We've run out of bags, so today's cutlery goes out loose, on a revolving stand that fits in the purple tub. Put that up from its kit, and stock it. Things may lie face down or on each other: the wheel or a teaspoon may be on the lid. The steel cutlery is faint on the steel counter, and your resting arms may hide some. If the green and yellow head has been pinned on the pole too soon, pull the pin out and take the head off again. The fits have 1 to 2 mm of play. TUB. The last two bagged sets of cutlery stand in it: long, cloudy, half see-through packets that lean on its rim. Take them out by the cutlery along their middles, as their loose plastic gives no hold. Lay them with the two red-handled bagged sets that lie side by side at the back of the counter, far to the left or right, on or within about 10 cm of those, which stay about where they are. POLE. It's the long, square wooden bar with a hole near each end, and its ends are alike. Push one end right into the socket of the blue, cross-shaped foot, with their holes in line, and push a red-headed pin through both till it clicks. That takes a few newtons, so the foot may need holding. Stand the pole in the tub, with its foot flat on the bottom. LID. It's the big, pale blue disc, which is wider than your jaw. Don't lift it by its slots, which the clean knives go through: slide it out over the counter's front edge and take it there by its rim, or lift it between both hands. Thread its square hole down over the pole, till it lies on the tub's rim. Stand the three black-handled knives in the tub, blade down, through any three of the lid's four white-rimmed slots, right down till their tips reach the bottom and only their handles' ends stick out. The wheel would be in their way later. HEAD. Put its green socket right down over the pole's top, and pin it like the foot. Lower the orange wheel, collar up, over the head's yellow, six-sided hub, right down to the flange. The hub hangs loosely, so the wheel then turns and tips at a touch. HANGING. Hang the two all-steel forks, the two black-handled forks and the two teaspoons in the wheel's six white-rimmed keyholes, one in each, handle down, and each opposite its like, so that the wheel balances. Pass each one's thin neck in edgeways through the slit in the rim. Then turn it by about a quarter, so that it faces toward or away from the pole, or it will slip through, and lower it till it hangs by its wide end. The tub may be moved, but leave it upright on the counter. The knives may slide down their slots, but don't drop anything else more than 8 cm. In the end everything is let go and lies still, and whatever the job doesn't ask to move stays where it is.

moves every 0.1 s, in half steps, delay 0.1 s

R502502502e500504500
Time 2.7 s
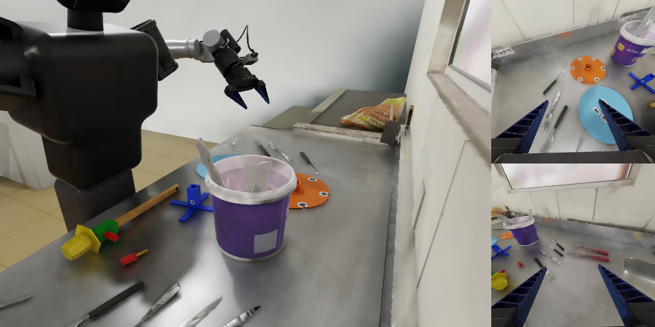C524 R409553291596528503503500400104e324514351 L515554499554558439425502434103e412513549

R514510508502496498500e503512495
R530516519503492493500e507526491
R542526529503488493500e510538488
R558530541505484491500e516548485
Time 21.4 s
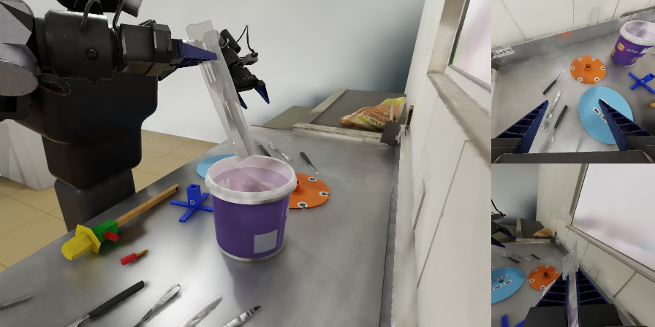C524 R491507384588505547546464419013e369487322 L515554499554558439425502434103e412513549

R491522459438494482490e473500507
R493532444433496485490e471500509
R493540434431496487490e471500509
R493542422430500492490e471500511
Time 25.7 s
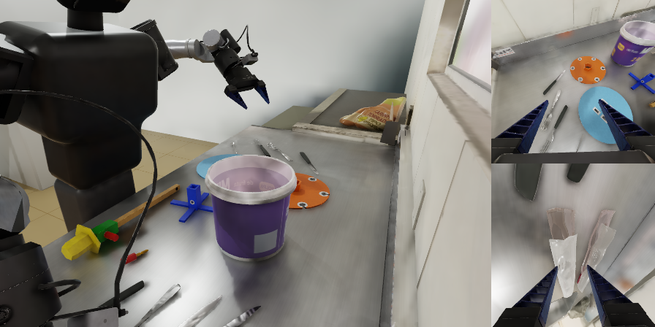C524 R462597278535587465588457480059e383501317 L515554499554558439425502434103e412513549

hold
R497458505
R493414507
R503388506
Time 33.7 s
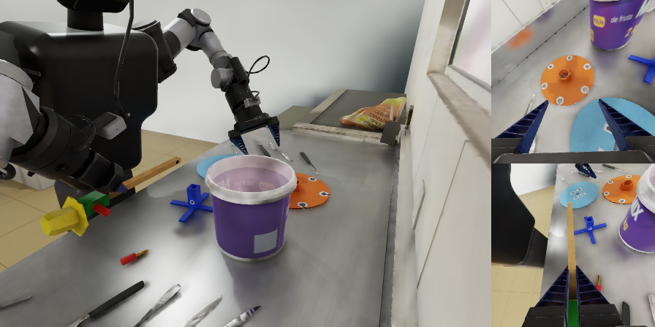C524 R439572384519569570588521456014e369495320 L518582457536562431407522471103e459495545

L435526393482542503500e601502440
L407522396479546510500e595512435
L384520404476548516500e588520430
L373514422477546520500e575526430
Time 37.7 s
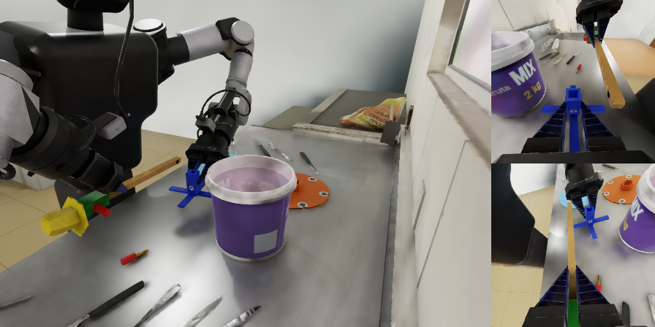C524 R439572384519569570588521456014e369495320 L469584413470534411405500531026e496504515

hold
hold
L502498502498498502490e498498502
L514494508497490505490e493496509
L534492519497476509490e487492520
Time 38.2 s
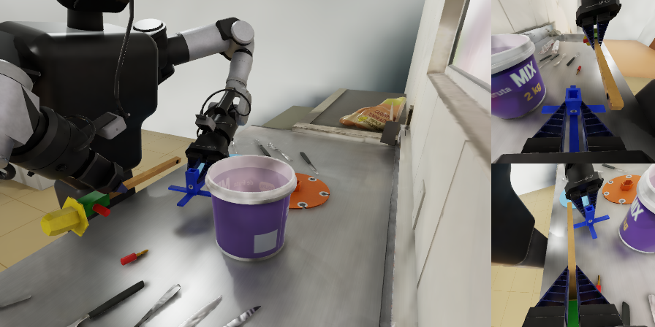C524 R439572384519569570588521456014e369495320 L469583413471533410405499530026e495503516

L552488530496464511490e482488527
L572488541493456509490e479486532
L589496556497448505490e473488535
L602504574500442502490e472488537
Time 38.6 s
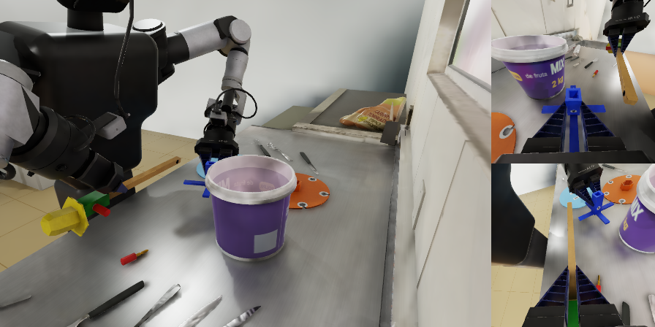C524 R439572384519569570588521456014e369495320 L483580420497528404400494501026e491501521

L602510588504440499490e471488535
L596518599510442496490e473490531
L578520598511450496490e474492527
L554518582511462496490e479496520
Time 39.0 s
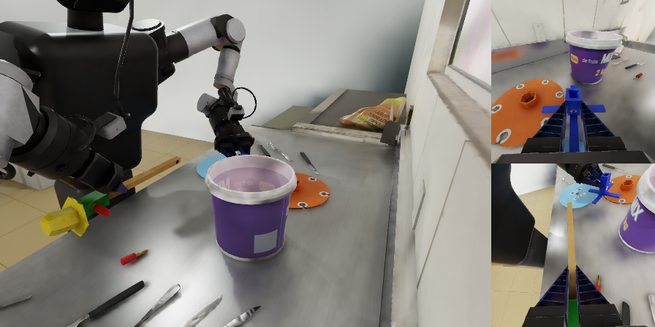C524 R439572384519569570588521456014e369495320 L505583439538531413409497459026e486499528

L529510552508476499490e488498512
L509502519502492500490e497500505
hold
hold
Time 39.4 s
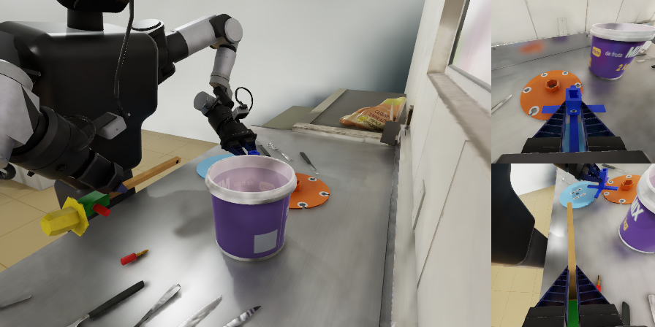C524 R439572384519569570588521456014e369495320 L510585448551534421416499446026e483498530

hold
hold
R512496500497492492490e510506496
R547480504486468468490e533518488
R593452511473440438490e562530483
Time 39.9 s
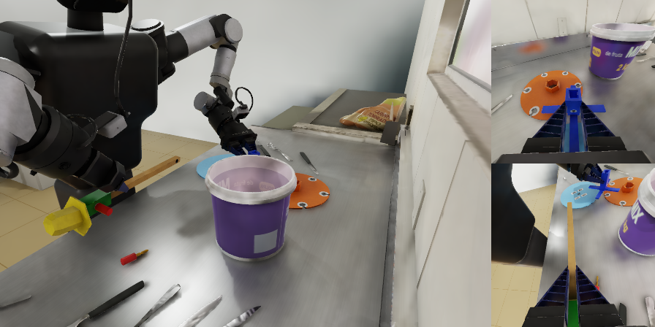C524 R441571385518569570591514462014e372496319 L511585448551534421416500446026e483498530

R629420521461422415490e593530484
R650388535453414402490e615518495
R651358556450412397490e629502509
R636340572449418401490e630484525
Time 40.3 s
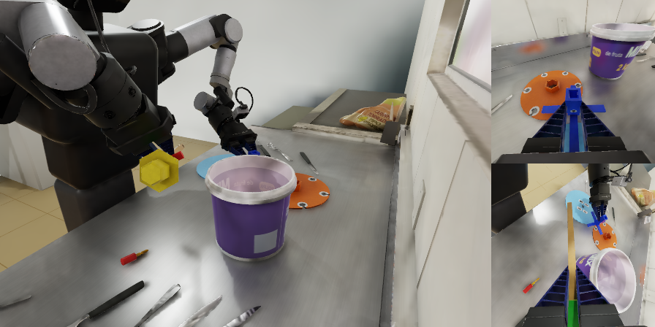C524 R468553390526576560584452525014e390501317 L511585448551534421416500446026e483498530

R609340579455434414490e615472535
R573364573466450433490e588468538
R539414548479472459490e551478526
R516466520491490485490e520490511
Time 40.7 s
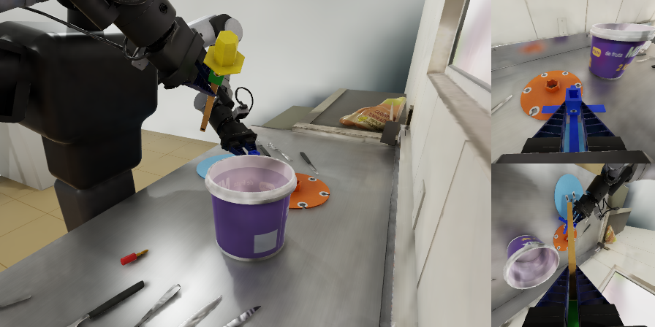C524 R488525405544573552527434570014e411497323 L511585448551534421416500446026e483498530

R505492503
hold
hold
hold
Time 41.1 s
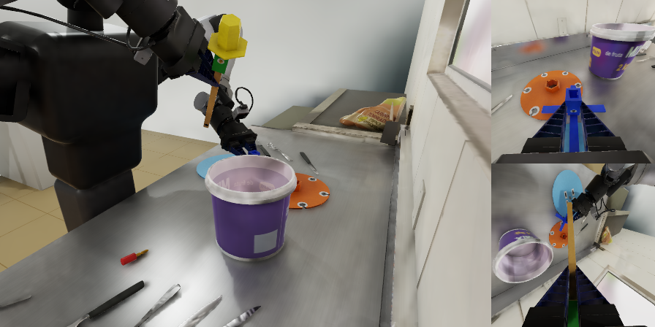C524 R489522406545573552522434572014e415495325 L511585448551534421416500446026e483498530

R510500509497496496490e509500505
R528498532490484488490e536500518
R549498563478470477490e568498541
R562500591468460469490e590492566
R565508611459454462490e598488587
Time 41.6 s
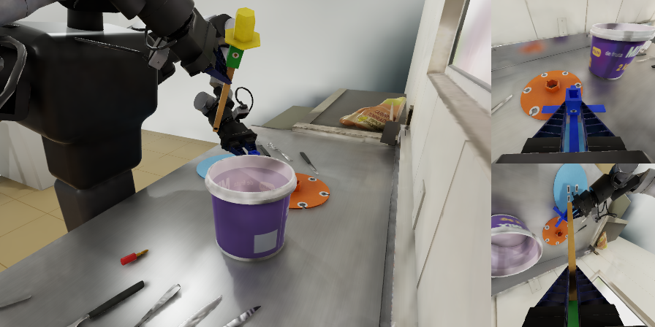C524 R496522416546573550501443582014e424495332 L511585448551534421416500446026e483498530

R559516624453450461490e593484604
R548524626449452462490e580482614
R537526613452458466490e561484609
R524526591461466474490e542488590
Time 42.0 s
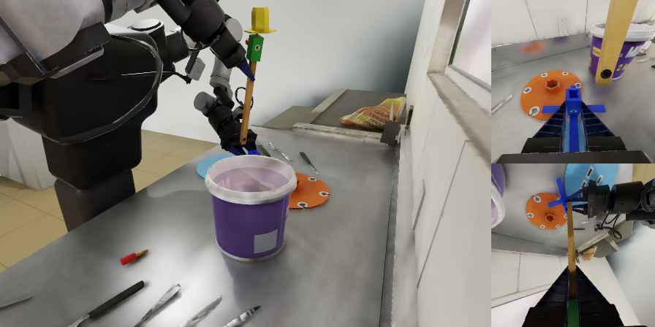C524 R507524438551575543462475589014e441492350 L511585448551534421416500446026e483498530

R513516553477482484490e522492555
R505506517491494493490e507498519
hold
hold
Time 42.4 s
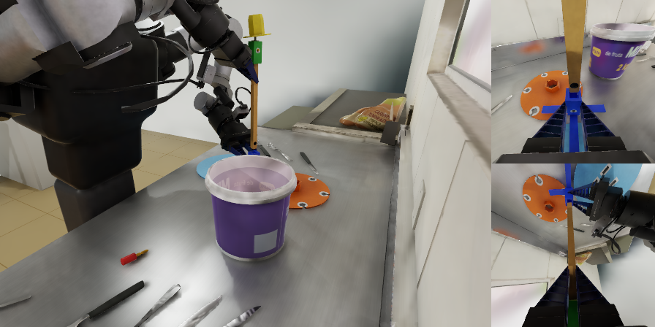C524 R510528451554576536445499584014e447491363 L511585448551534421416500446026e483498530

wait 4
R502504500
R502508500502502500490
R500510500
R498512498
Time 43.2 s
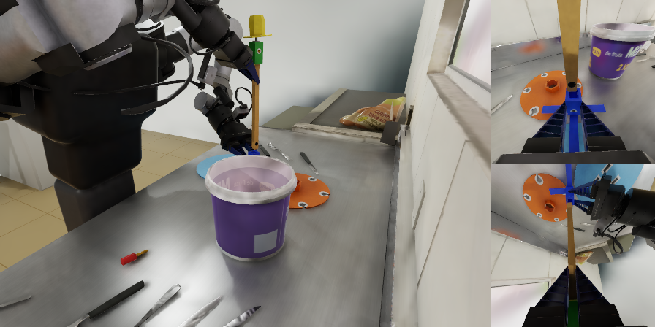C524 R511529451555575536446498584014e447491363 L511585448551534421416500446026e483498530

R500512498500502502490
R500512498
R498512500
R498514500
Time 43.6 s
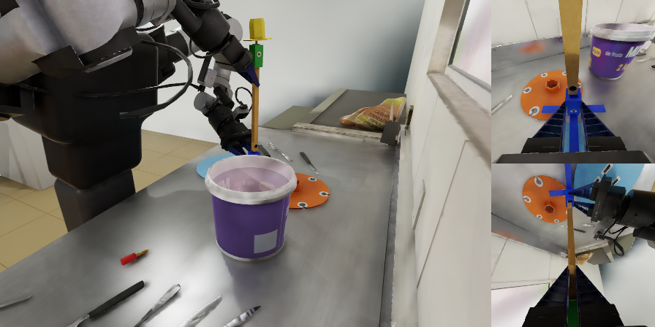C524 R511530451555576536447498585014e447492362 L511585448551534421416500446026e483498530

R498510502
R498508502
R498510500
R498510500
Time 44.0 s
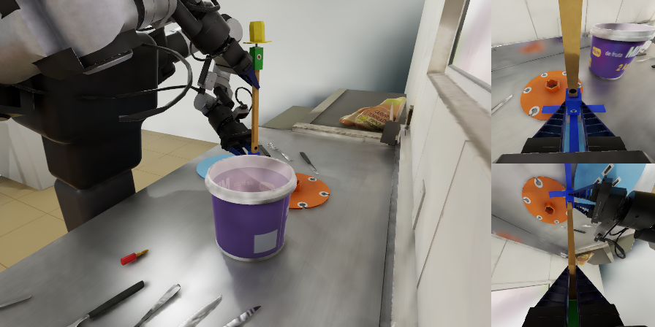C524 R511532451555576536447498585014e447493362 L511585448551534421416500446026e483498530

R498506500
hold
hold
R500518500
R500532500
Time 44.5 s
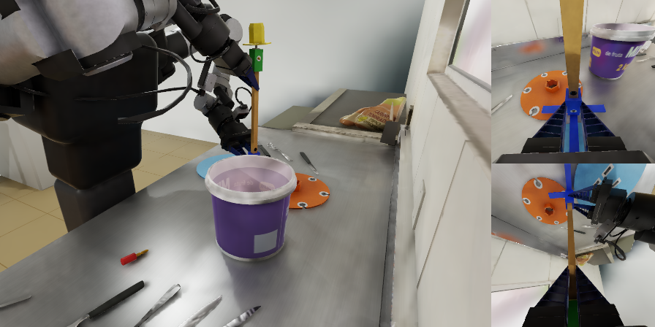C524 R511533451555576536447498585014e447493362 L511585448551534421416500446026e483498530

R498540500
R496538501
R496536501
R498534500
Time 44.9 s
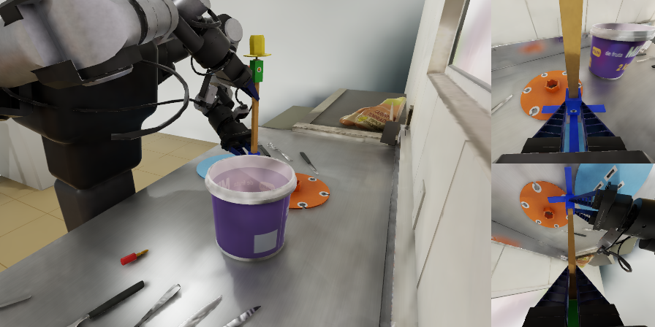C524 R511540451555575536447498585014e448497361 L511585448551534421416500446026e483498530

R498528500
R498522500
R498512502500500500528
R498506502500500500528
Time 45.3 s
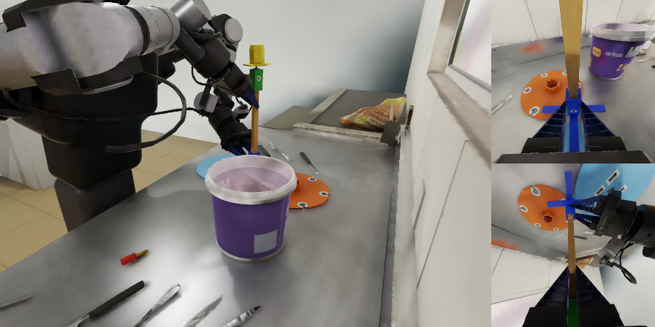C524 R511545451555576536447498585016e448500361 L511585448551534421416500446026e483498530

R498502500500498500520
hold
hold
hold
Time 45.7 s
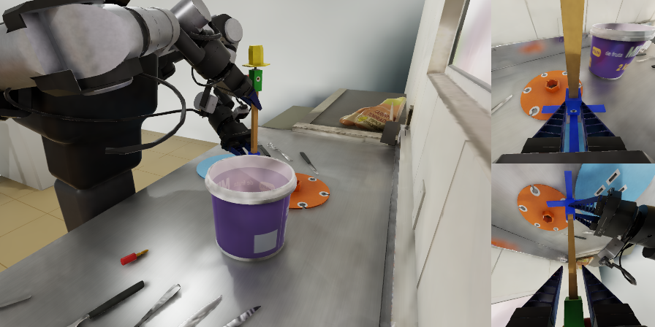C524 R511545451555575536447498585039e448499360 L511585448551534421416500446026e483498530

hold
R468472481
R439442462
R461452476
R489484498
hold
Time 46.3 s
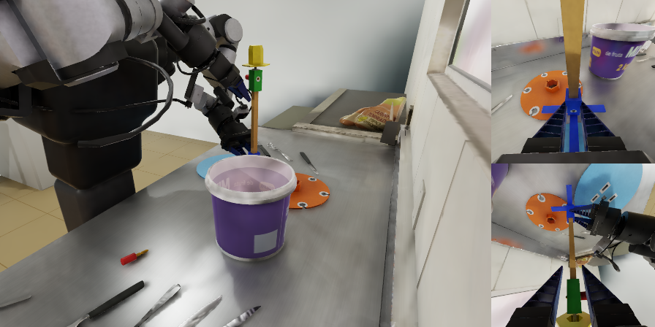C524 R503539446554576536447498585039e445496355 L511585448551534421416500446026e483498530

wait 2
R499502496500502502500e500500498
R496514489501502508500e497502492
R490530475502504514500e493508483
R487548460504508522500e487514474
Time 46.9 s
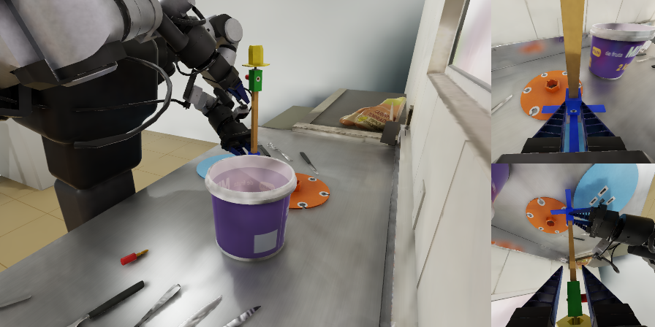C524 R502541444552577536448495585039e444496353 L511585448551534421416500446026e483498530

R476562451505510530500e484516466
R468570443506512534500e479520459
R459576436509514539500e474524454
R447580436514518544500e467526449
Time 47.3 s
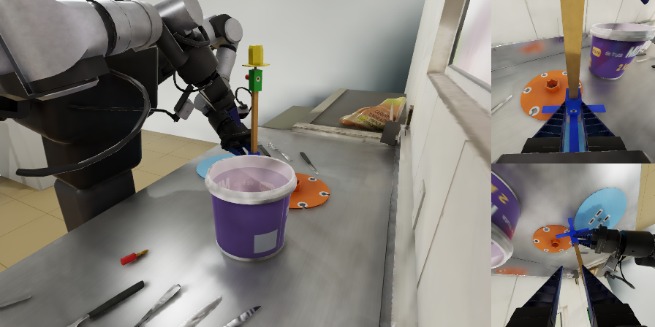C524 R496554434536586537457480588039e440500346 L511585448551534421416500446026e483498530

R436580436516522548500e460528446
R427576437521522551500e454530445
R421570442523526555500e448530446
R418562447526532556500e442530447
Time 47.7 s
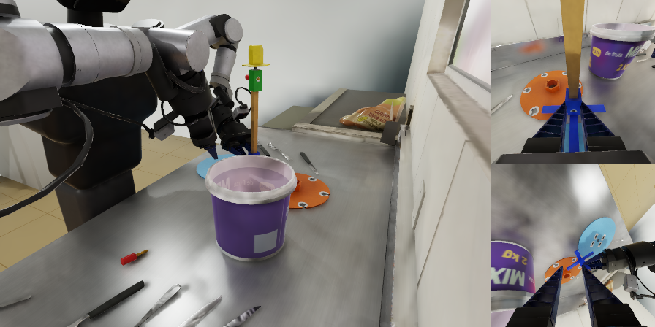C524 R481570421509589546483456588039e431505335 L511585448551534421416500446026e483498530

R419550453530536556500e434528448
R422538456532542555500e427524452
R431530461533546553500e424522456
R439522464535548553500e421518463
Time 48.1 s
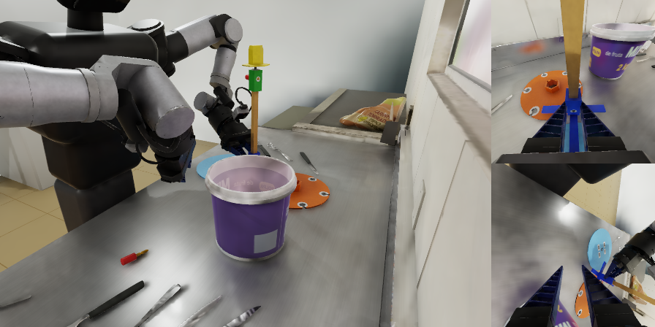C524 R464578412490574566529439574039e417510324 L511585448551534421416500446026e483498530

R449516462533552551500e419514467
R464514455531558550500e416508474
R472514452530560546500e417502479
R480518444528560544500e420496485
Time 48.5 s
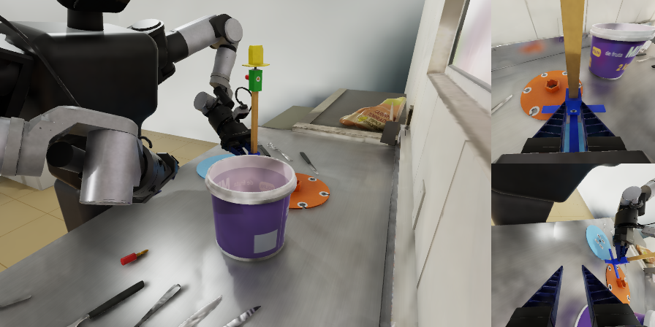C524 R454580404497551586575444536039e400513318 L511585448551534421416500446026e483498530

R485522438523560543500e425494490
R490528427519560539500e428488494
R489530423516560536500e433484499
R486534419512556533500e438482502
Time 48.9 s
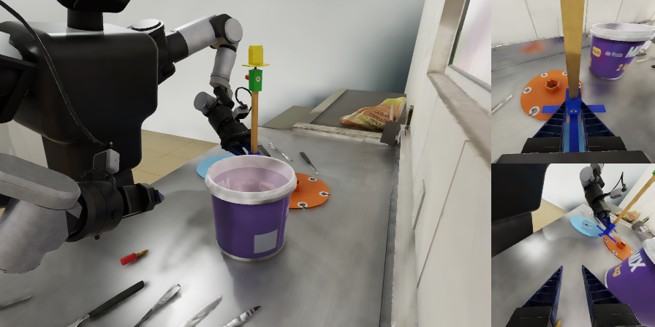C524 R452583393520539590593465494039e386511316 L511585448551534421416500446026e483498530

R481536422509552531500e446482505
R477536425507548527500e452480506
R474534429506542523500e461480507
R476530439504536522500e469484507
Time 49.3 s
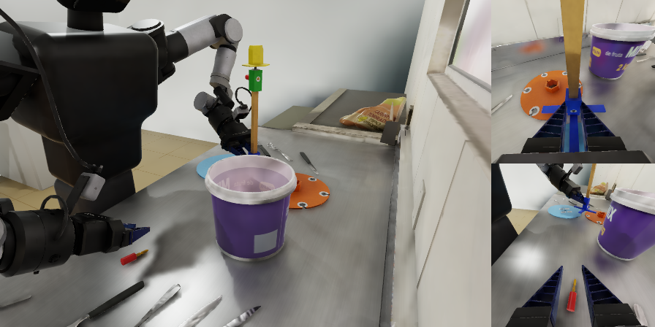C524 R448590375548539579587490452039e373507317 L511585448551534421416500446026e483498530

R477526447501528518500e475486506
R481518463502520512500e483490505
R488512478501512506500e490494504
R494508489e496496501
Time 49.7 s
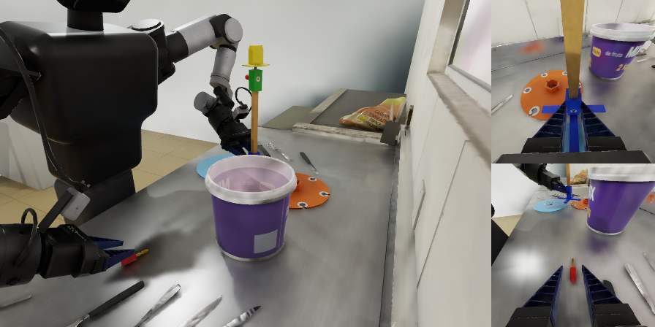C524 R445595366557543570577500437039e369504318 L511585448551534421416500446026e483498530

R497504494
R499502496
R501502496
R501502496
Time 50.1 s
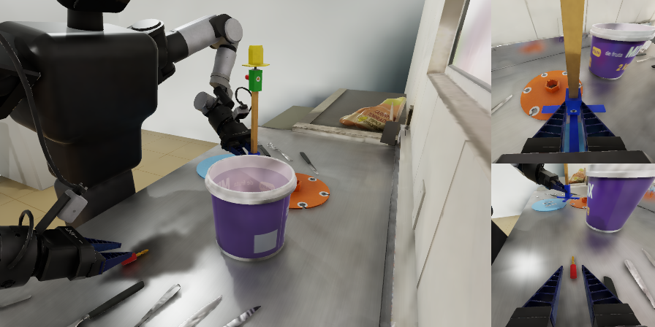C524 R444595365558544569577500436039e369504318 L511585448551534421416500446026e483498530

R501502496
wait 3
R500504500498500500496
R500508500
R498508502
R498508502
R498510500
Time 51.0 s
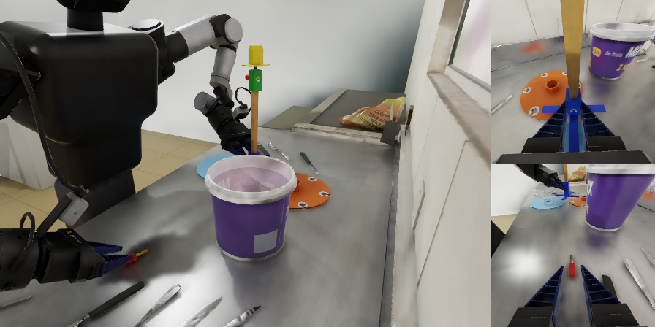C524 R444597364558544568577499436036e369505318 L511585448551534421416500446026e483498530

R498512500
R498512500
R498510500
R498508500
